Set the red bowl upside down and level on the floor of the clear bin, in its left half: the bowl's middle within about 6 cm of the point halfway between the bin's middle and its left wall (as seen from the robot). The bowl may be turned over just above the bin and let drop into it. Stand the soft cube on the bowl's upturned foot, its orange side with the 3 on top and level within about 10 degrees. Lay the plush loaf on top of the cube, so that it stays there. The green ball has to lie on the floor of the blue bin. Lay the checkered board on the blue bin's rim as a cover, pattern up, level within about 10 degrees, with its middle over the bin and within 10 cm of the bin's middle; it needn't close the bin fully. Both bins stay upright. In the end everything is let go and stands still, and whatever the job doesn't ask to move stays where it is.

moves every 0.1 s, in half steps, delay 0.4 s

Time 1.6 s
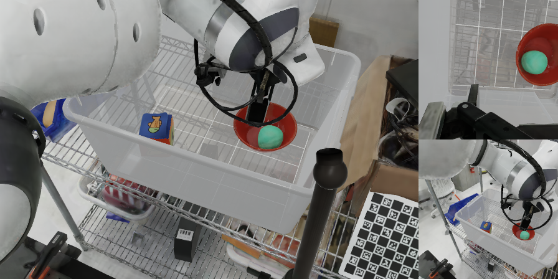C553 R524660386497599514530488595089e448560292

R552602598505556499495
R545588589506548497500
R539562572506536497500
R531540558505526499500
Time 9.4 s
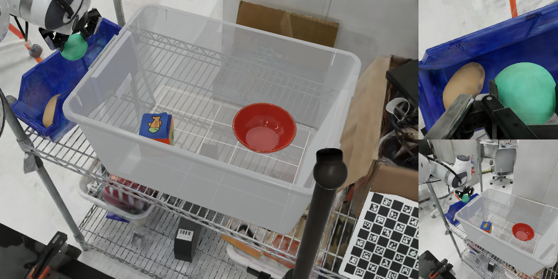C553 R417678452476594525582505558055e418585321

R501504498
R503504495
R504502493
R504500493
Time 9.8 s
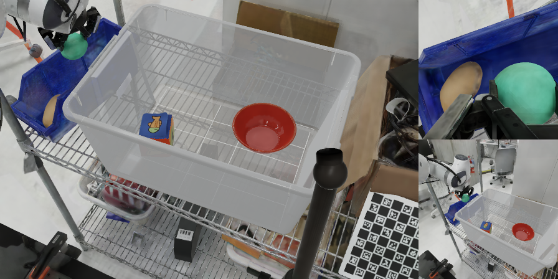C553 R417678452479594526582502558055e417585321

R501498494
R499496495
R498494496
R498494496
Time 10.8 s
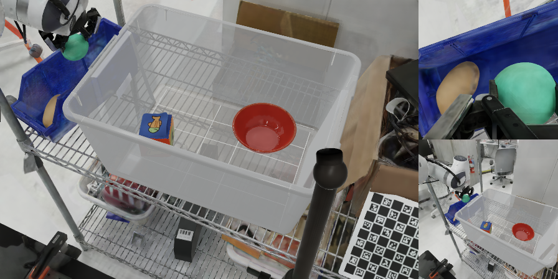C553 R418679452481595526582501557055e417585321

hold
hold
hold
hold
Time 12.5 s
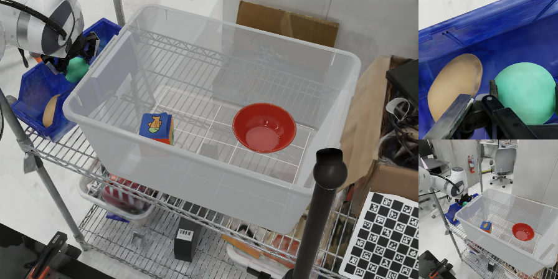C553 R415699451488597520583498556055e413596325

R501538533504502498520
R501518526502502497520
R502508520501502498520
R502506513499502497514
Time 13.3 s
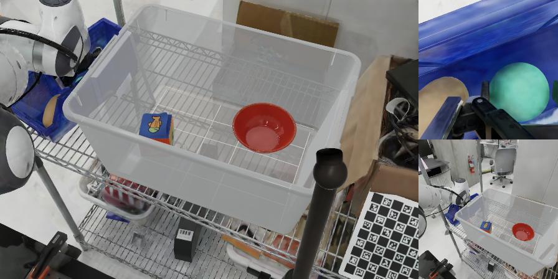C553 R415716458490597523583495555072e414618329

R497482521
R497474521
R498476515
R498484508
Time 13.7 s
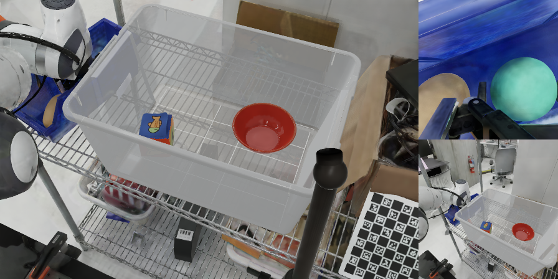C553 R415720456491598520584497555075e414621329

R500494500
hold
R500504496
R500504496
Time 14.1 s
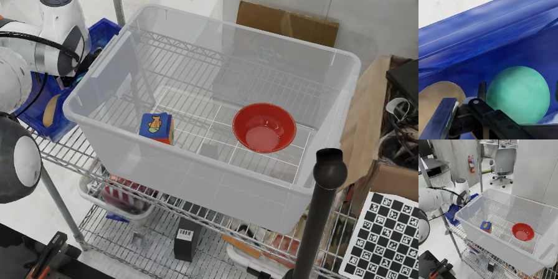C553 R415718459491597522584495555075e414623329

R500502496
hold
hold
hold
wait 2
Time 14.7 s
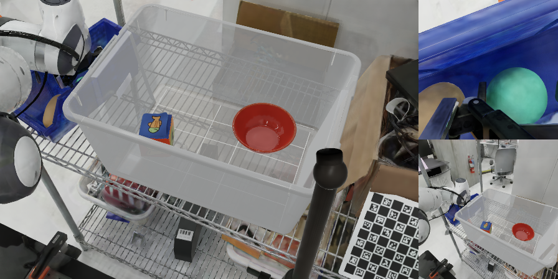C553 R415718459491597522584495555075e414624329

R499496502
R499496502
R505458491
R510420483
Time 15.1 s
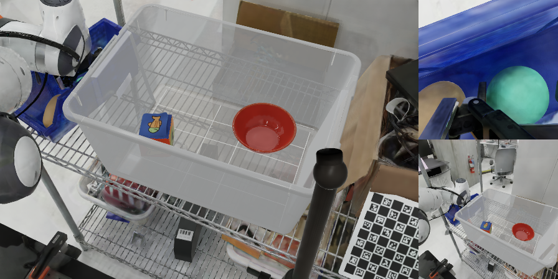C553 R415718459491597522584495554075e414623329

R513386470
R513366459500498504500
R516358449500496507500
R517360443501496510500
R518362438503496515500
R519362439505498519500
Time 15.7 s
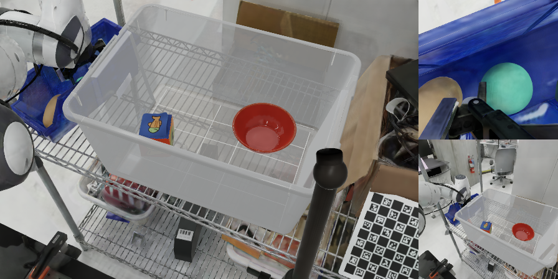C553 R417708459492597524584494553075e414613328

R525366438504494521500
R528370437506492522500
R535384432501486522500
R543398428498480520500
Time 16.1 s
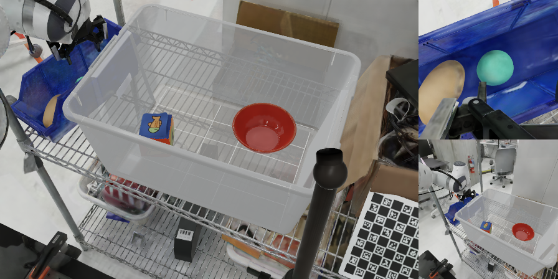C553 R422686455489596525584495553075e415591323

R557416422494470518504
R567430421495464516500
R581450418492458514508
R589464415491452511500
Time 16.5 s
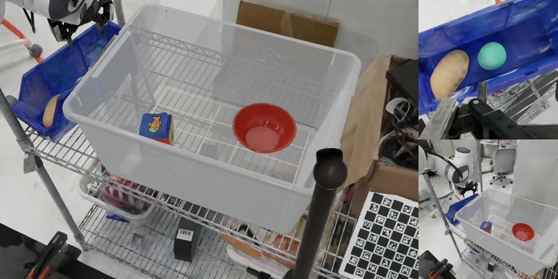C553 R429667447482594527583500556075e420576316

R593480417491446511507
R597488422490444508500
R590510434490442506506
R585528446491444504500
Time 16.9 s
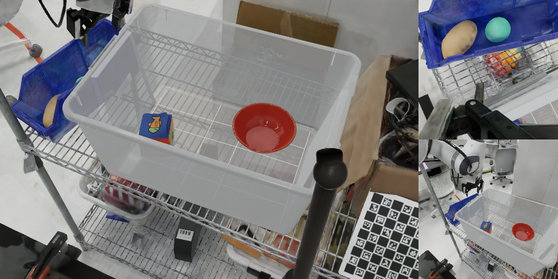C553 R440657437475595521574505567079e426568310

R568566463490444501500
R556596475491446499500
R541628485492448498500
R531644490492450498500
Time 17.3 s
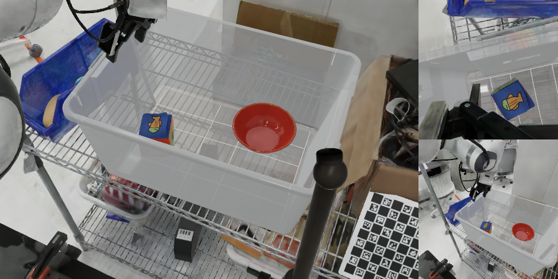C553 R457655420467594505552513585088e435568307

R524648498492456498500
R522646506494462499500
R521628515498470499500
R519612523501476498500
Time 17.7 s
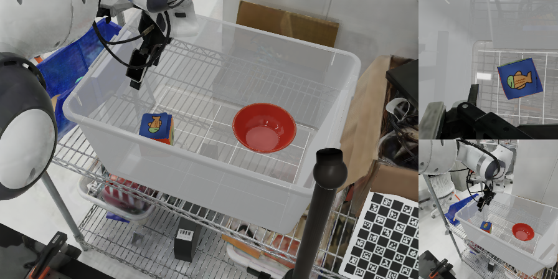C553 R465669411469595492529518594089e439574310

R517580526504484498500
R516556528504488498500
R513530529505492499500
R513516529505494499500
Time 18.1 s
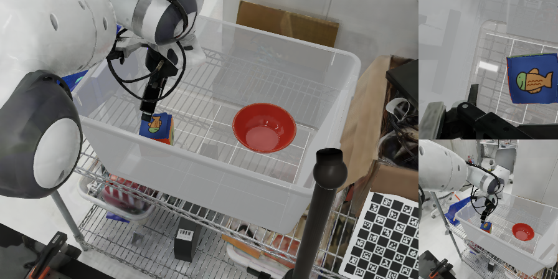C553 R466690408471594481513523597089e441585316

R513508526505494499500
R511508525505494499500
R510510522503496499500
R510510522
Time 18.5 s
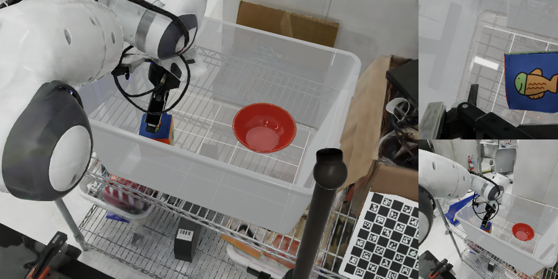C553 R467698408472594480509523597089e442590318

R509510519
R507504516
R506498510
R503492506
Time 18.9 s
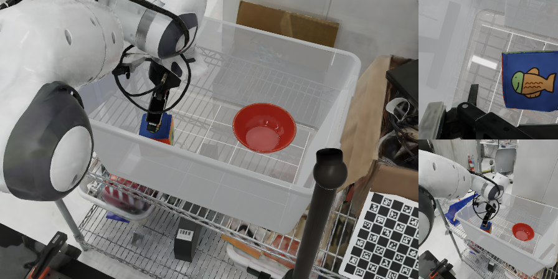C553 R467698409473594480508523597089e442591319

R500488500
R499490497
R498494496
R498498496
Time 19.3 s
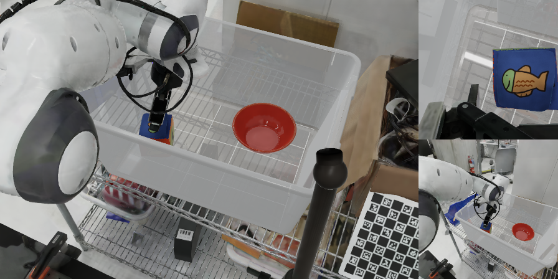C553 R468700411473595481507521597089e442594320

R498500496
R498500496
hold
hold
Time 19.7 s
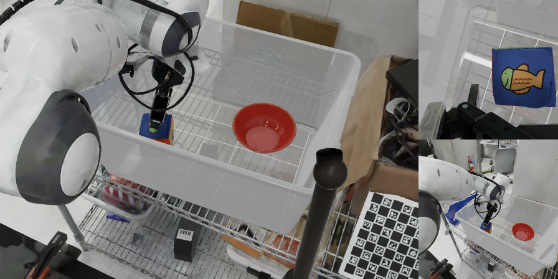C553 R469699411473594481507522597089e443595320

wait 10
R500514507502496501500
R499530513502494504500
R499546509502494504500
R503560506502496504500
R505558503
R509550501
R507544504507498500500
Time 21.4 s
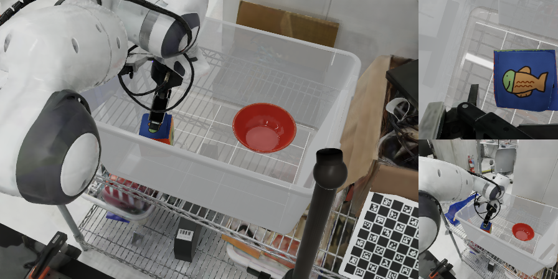C553 R468700411472594480505522597089e443595320

R505542508507498500500
R503534511512500500500
R504526514516500500500
R503522511521500500500
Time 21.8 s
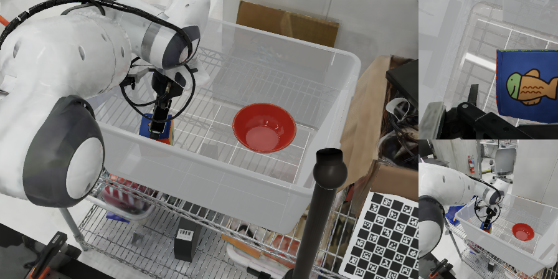C553 R468707409472594479504523597089e443598321

R500512507521500503500
R497502505523502504500
R494496506523502504500
R494494506523502504500
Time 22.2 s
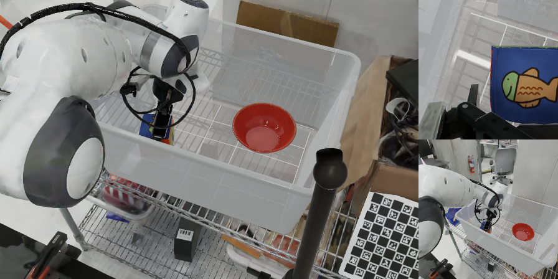C553 R468711410473595483503519598089e443597320

R492496505523502504500
R494498503518502506500
R496498500513504505500
R497498501509504505500
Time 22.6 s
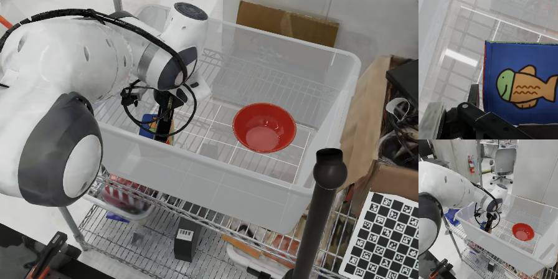C553 R469713411474596492503509600089e444593319

R498498503509504505500
R499498506507504504460
R499500509507504504460
R501500505505502503460
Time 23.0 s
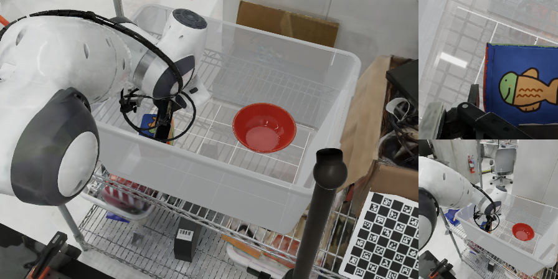C553 R468713411474597497502503600089e444589317

R501500503503502502460
R501502503502500501460
R498504503502500501460
R510472506502490501460
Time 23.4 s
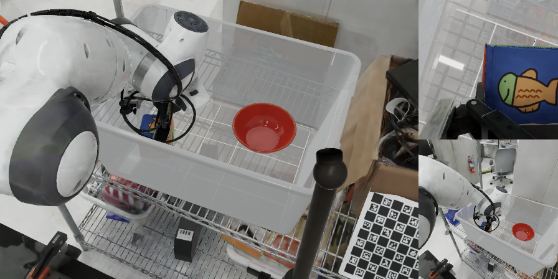C553 R468713411473596500503501600073e444588317

R524442507502480501490
R548414505500456500490
R570398499497436501490
R590406488497422498490
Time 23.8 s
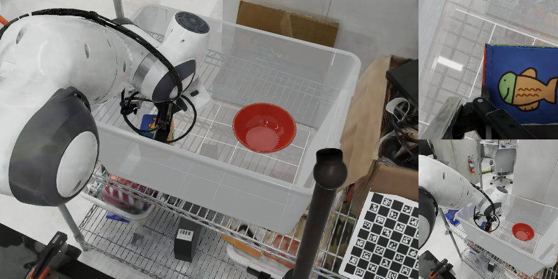C553 R468713411473596500503501600069e444588317

R603422479497416498490
R609454464495412497490
R612482455495412497490
R613504446494412494490
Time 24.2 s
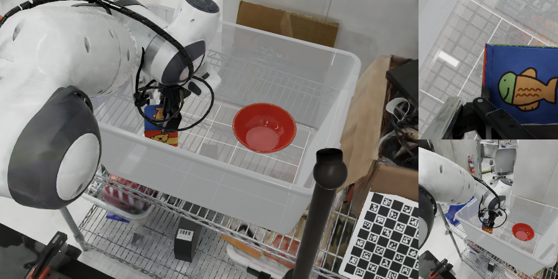C553 R473701412472596497481498598069e446587315

R614514440494412494490
R615514435494410494490
R614508432494410494490
R612508431494412494490
